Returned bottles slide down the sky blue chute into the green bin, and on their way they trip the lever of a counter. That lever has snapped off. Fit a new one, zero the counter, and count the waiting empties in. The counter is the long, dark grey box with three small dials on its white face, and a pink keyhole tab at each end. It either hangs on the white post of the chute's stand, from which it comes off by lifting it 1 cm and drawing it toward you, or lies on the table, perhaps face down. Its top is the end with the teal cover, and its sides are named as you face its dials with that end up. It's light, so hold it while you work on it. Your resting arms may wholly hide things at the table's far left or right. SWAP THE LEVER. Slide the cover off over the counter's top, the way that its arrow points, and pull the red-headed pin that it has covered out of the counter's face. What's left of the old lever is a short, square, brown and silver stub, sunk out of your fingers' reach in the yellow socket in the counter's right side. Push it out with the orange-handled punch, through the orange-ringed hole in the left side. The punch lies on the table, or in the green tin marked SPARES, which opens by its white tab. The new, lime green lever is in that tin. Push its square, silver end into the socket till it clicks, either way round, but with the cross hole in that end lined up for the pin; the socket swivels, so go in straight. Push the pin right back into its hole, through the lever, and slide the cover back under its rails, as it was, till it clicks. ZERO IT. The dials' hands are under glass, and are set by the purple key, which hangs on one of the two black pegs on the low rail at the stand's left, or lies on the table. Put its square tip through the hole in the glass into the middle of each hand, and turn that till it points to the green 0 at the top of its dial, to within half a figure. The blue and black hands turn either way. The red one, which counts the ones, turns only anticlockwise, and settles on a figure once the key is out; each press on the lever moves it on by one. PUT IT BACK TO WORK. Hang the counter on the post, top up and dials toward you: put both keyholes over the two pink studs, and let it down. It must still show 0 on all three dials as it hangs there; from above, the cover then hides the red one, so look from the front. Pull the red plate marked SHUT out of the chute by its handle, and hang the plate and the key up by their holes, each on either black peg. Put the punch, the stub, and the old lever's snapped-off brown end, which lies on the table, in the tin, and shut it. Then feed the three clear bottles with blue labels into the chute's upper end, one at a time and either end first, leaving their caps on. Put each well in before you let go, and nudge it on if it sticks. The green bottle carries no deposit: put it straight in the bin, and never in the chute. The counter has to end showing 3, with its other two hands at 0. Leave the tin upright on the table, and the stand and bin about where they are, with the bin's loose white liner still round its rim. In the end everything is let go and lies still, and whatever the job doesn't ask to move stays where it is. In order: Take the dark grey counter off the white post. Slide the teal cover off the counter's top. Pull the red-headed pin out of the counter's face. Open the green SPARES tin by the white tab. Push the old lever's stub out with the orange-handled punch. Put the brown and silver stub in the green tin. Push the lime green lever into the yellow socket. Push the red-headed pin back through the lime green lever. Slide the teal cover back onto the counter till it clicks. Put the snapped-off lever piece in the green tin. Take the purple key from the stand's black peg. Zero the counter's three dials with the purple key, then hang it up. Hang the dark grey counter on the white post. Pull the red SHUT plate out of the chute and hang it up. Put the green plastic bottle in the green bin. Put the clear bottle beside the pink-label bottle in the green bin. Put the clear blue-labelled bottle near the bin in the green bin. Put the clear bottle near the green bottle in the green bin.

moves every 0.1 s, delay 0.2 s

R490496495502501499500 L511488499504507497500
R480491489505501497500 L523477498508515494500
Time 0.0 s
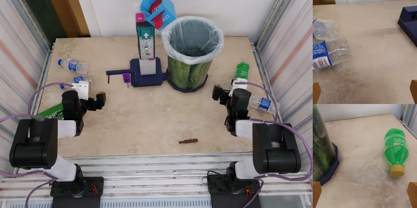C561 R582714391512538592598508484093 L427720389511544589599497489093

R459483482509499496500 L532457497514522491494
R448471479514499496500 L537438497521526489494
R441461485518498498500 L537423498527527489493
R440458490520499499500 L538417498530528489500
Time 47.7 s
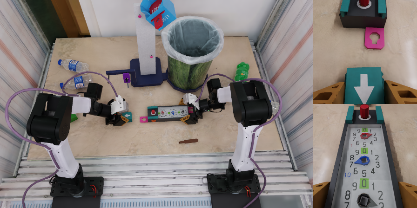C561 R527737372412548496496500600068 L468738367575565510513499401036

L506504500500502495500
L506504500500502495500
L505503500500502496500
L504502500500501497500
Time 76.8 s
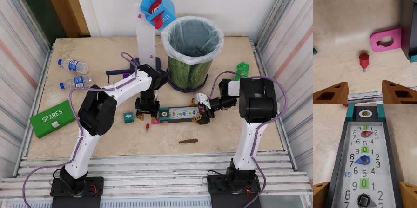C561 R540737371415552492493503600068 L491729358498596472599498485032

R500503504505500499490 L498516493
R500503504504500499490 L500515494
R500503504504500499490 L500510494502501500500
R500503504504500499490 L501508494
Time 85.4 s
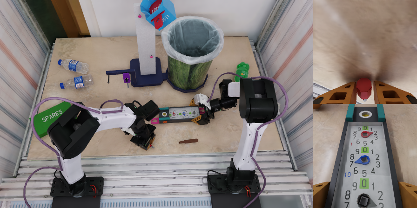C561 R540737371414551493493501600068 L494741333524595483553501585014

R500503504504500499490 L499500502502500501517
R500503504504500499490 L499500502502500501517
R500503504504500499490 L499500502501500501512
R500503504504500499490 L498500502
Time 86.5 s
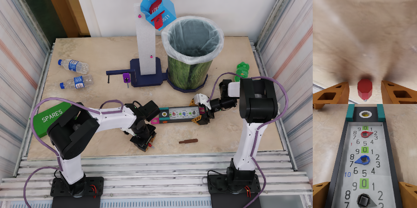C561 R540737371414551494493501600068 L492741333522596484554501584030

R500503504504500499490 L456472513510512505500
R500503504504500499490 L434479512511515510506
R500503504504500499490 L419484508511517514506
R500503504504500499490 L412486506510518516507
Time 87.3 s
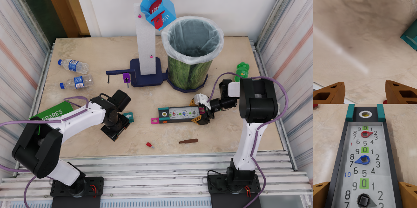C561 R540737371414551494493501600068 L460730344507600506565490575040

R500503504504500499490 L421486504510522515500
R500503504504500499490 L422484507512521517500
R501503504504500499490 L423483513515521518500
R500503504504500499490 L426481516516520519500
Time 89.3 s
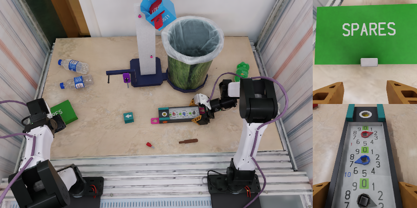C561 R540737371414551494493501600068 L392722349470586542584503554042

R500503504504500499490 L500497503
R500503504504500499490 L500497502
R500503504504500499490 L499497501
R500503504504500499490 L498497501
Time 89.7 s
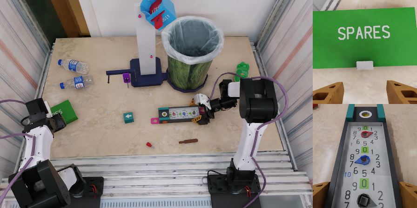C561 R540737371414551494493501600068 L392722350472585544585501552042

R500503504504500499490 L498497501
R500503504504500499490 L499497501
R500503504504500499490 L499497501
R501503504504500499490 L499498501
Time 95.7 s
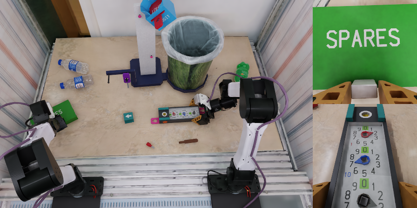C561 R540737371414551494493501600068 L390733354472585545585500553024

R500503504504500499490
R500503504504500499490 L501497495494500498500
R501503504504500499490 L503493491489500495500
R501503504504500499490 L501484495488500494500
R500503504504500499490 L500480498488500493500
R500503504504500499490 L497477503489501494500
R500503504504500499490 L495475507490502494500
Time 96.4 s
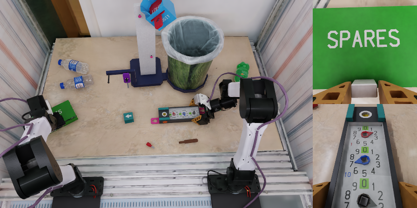C561 R540737371414551494493501600068 L390729354476590537584500554024

R500503504504500499490 L492475512492502495500
R500503504504500499490 L490474515493502495500
R500503504504500499490 L489475519494503495500
R500503504504500499490 L486476522495503496500
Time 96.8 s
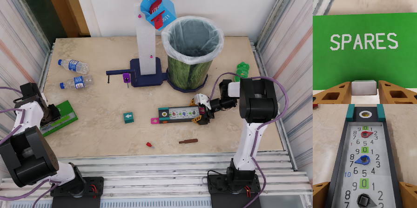C561 R540737371414551494493501600068 L388723356482595525584501555024

R500503504504500499490 L485478525495503496500
R500503504504500499490 L485481526495503496500
R500503504504500499490 L484485528495503495500
R500503504504500499490 L483488529496503495500
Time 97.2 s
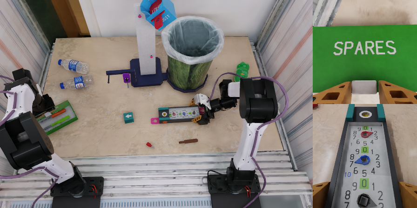C561 R540737371414551494493501600068 L385716362488598514583502555024

R501503504504500499490 L484492529496503494500
R501503504504500499490 L485495528495503494500
R500503504504500499490 L486499527494503493500
R500503504504500499490 L486502526494503493500
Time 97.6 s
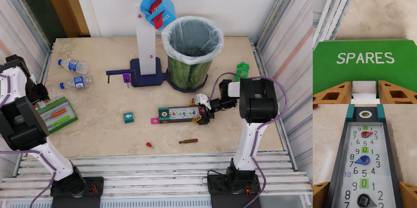C561 R540737371414551494493501600068 L380712370493600506584503555025

R500503504504500499490 L487506525494503493500
R500503504504500499490 L488508525495503492500
R500503504504500499490 L488509525498503494500
R500503504504500499490 L489509524501503496500
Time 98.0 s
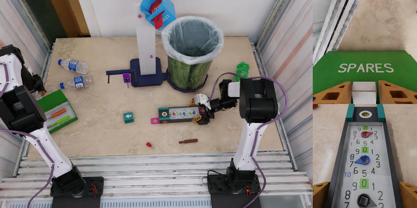C561 R540737371414551494493501600068 L374711378498600497584504555025

R500503504504500499490 L493507517502502497500
R500503504504500499490 L497504511503502497500
R500503504504500499490 L498504509504502498500
R500503504504500499490 L497504510505502498500
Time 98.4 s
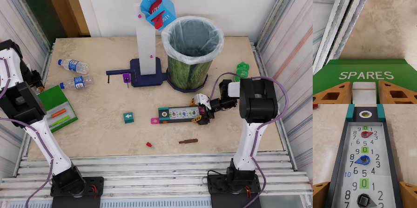C561 R540737371414551494493501600068 L371713383500600493584504554025

R501503504504500499490 L497504510505502498500
R501503504504500499490 L498504510505502498500
R500503504504500499490 L498503510505502498500
R500503504504500499490 L498503508504502498500
R500503504504500499490 L499503507503502499500
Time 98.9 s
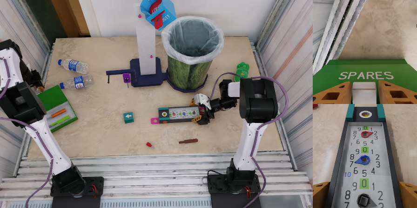C561 R540737371414551494493501600068 L371713383501600493584503554025

R500503504504500499490 L500502506
R500503504504500499490 L501501504
R500503504504500499490 L501501504
R500503504504500499490 L501501503
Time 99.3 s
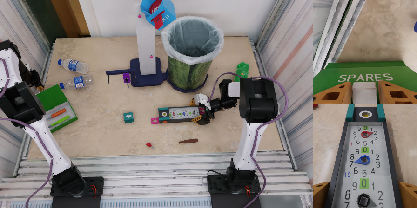C561 R540737371414551494493501600068 L370714384502600496584501554024

R500503504504500499490 L500501503
R500503504504500499490 L500501502
R500503504504500499490
R500503504504500499490
R501503504504500499490
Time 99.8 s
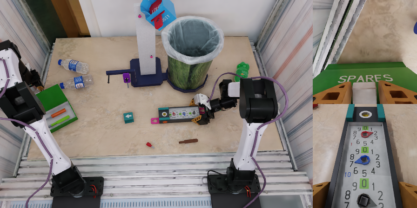C561 R540737371414551494493501600068 L370714385502600496585501553024

R501503504504500499490
R500503504504500499490
R500503504504500499490 L500500499500500500516
R500503504504500499490 L500500499500500500516
R500503504504500499490 L502500497499499500510
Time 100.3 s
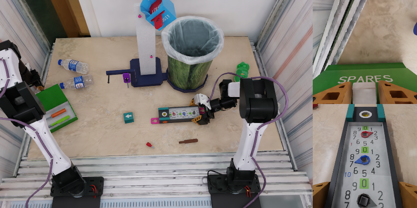C561 R540737371414551494493501600068 L370714385501600497585500553027

R500503504504500499490 L503500493497499499500
R500503504504500499490 L504500492496499499500
R500503504504500499490 L504500492496499499500
R500503504504500499490 L504494493497499499500
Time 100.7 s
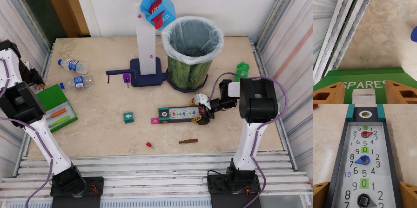C561 R540737371414551494493501600068 L369714387500600500585500552040

R500503504504500499490 L504489493497499499500
R500503504504500499490 L503483493499499500500
R500503504504500499490 L502479495501499501500
R500503504504500499490 L502479495502499502500
R501503504504500499490 L502474495504499503500
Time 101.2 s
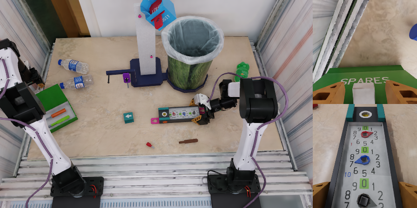C561 R540737371414551494493501600068 L369712387500600500585500552040

R501503504504500499490 L501469496506499504500
R500503504504500499490 L501464496507499505500
R500503504504500499490 L501467496507499505500
R500503504504500499490 L501473496505499504500
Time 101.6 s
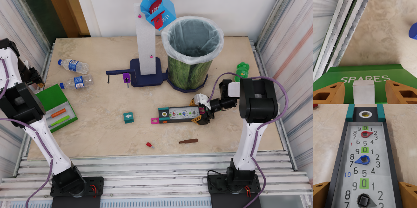C561 R540737371414551494493501600068 L369711386500600501585500552040

R500503504504500499490 L504480499507488504500
R500503504504500499490 L506484503509478505500
R500503504504500499490 L514482502512468506500
R500503504504500499490 L518478504515463508500
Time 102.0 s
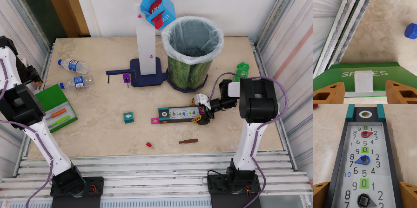C561 R540737371414551494493501600068 L370708385498600503583500556040

R500503504504500499490 L520478501517460509495
R500503504504500499490 L517479497517458510495
R500503504504500499490 L512484494517456510495
R500503504504500499490 L508487492518456509500
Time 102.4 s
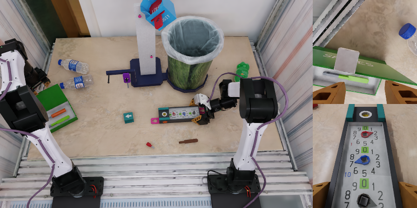C561 R540737371414551494493501600068 L379707383496600507563498578037

R500503504504500499490 L505492491519456509500
R501503504504500499490 L503494491519456509500
R501503504504500499490 L500497493521456509500
R500503504504500499490 L498500495522456509500
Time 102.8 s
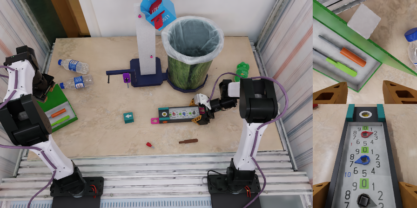C561 R540737371414551494493501600068 L387709376488599511529493595034

R500503504504500499490 L494504496523456509500
R500503504504500499490 L491506499523457509500
R500503504504500499490 L487509502524458509500
R500503504504500499490 L485511504524459509500
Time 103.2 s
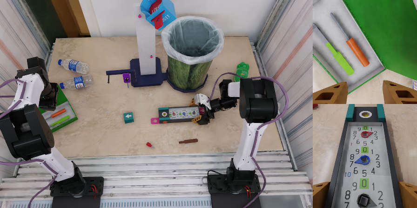C561 R540737371414551494493501600068 L390716371479597515492483598034

R500503504504500499490 L483512504522464510500
R500503504504500499490 L482511506520469511500
R500503504504500499490 L482508505515478510500
R500503504504500499490 L482507503510485509500
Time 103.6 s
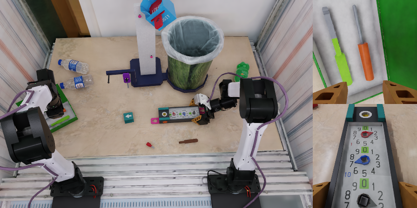C561 R540737371414551494493501600068 L390726367470594517461472588034

R500503504504500499490 L484501503507490508500
R500503504504500499490 L486499502505493507500
R501503504504500499490 L488497502503494506500
R501503504504500499490 L490498500502495506500
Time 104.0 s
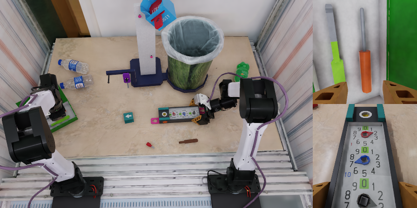C561 R540737371414551494493501600068 L388729368465592519452464580034

R500503504504500499490 L491498500502496506500
R500503504504500499490 L490497500502496506500
R500503504504500499490 L491498499502497505500
R500503504504500499490 L494498500501498503500
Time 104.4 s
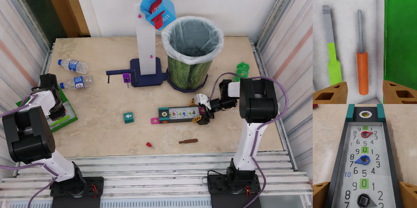C561 R540737371414551494493501600068 L387729368463591520451462578034

R500503504504500499490 L497498500
R500503504504500499490 L499498500
R500503504504500499490
R500503504504500499490
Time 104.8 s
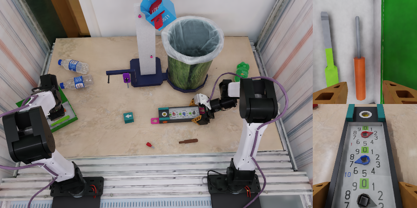C561 R540737371414551494493501600068 L386729368459589520451460577034

R500503504504500499490
R500503504504500499490 L499504502
R501503504504500499490 L497509503
R500503504504500499490 L496514503
R500503504504500499490 L495520502
R500503504504500499490 L496517500
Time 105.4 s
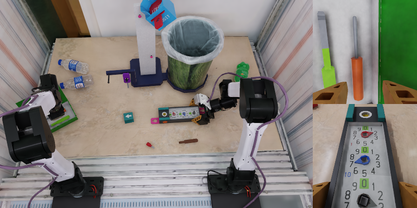C561 R540737371414551494493501600068 L385729369459589521451459577034

R500503504504500499490 L497514502
R500503504504500499490 L497512502
R500503504504500499490 L497514502
R501503504504500499490 L498513500
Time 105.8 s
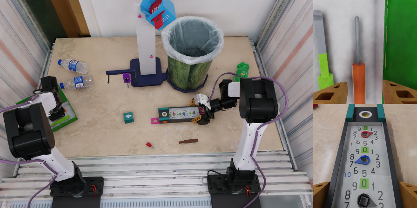C561 R540737371414551494493501600068 L384733369458589520450459576034

R501503504504500499490 L498512500
R500503504504500499490 L498512500
R500503504504500499490 L498514500
R500503504504500499490 L499513499498502499500
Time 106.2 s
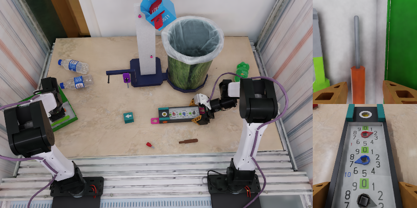C561 R540737371414551494493501600068 L383735370458588521449458575034

R500503504504500499490 L500510500499503499500
R500503504504500499490 L500506500499503499500
R500503504504500499490 L500505499499503499500
R500503504504500499490 L500505499498503499500
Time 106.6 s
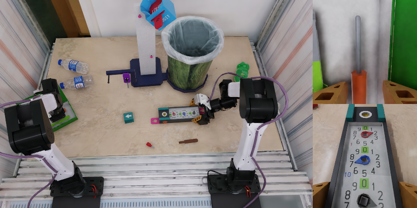C561 R540737371414551494493501600068 L383737370458588521449458575034

R500503504504500499490 L501505499498503499500
R500503504504500499490 L502505499498502498500
R500503504504500499490 L502505499
R500503504504500499490 L502503500
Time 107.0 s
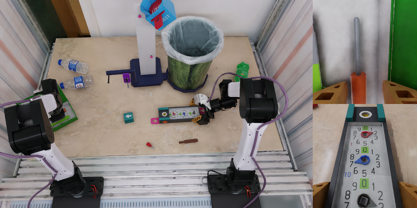C561 R540737371414551494493501600068 L382738370458588521450458576034

R501503504504500499490 L502502500
R501503504504500499490 L502501501
R500503504504500499490 L502501501
R500503504504500499490 L502501501
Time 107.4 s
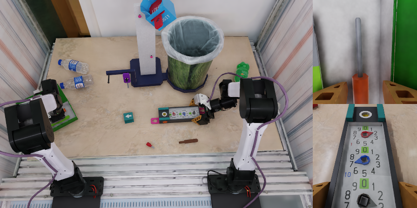C561 R540737371414551494493501600068 L382738370458589520450459577033

R500503504504500499490 L502501500
R500503504504500499490
R500503504504500499490 L501501500500500499493
R500503504504500499490 L501501500500500499493
R500503504504500499490 L501500500500500500486
R500503504504500499490 L500499500500500501486
R500503504504500499490 L499499500500500501487
R500503504504500499490 L499498500500500501490
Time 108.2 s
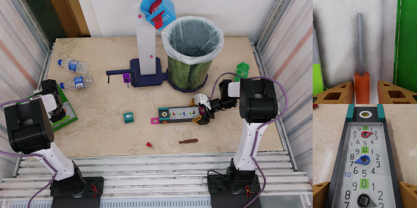C561 R540737371414551494493501600068 L383739370460589521450460577020

R500503504504500499490 L499498500500500501494
R501503504504500499490 L499498500500500501494
R501503504504500499490 L499498500500500501494
R500503504504500499490 L499498500
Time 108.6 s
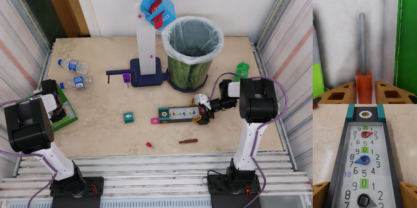C561 R540737371414551494493501600068 L383739370460589521450460577017

R500503504504500499490 L499498500
R500503504504500499490 L499498500
R500503504504500499490 L499498500
R500503504504500499490 L499498500
R500503504504500499490 L499498500
R500503504504500499490 L499498500
R500503504504500499490 L499498500
R501503504504500499490 L499498500
R500503504504500499490 L499498500
R500503504504500499490 L499498500
R500503504504500499490 L499498500
R500503504504500499490 L501487495498500500490
R500503504504500499490 L502477490495500500490
R500503504504500499490 L507466489495502500490
R501503504504500499490 L511459491496505501490
R500503504504500499490 L527459484493514502490
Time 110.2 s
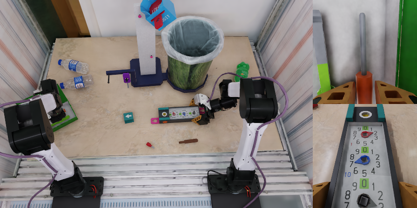C561 R540737371414551494493501600068 L383737368460590518450462578017

R500503504504500499490 L543463476489523502490
R500503504504500499490 L558467472487529502490
R500503504504500499490 L563472468486531502490
R500503504504500499490 L565482467485533502490
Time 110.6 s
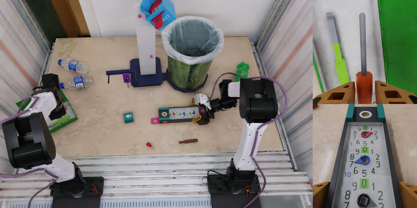C561 R540737371414551494493501600068 L392724366461589522464463586017

R500503504504500499490 L564489466484533503490
R501503504504500499490 L562493468485533503490
R500503504504500499490 L562495471487533504490
R500503504504500499490 L562495474489533503490
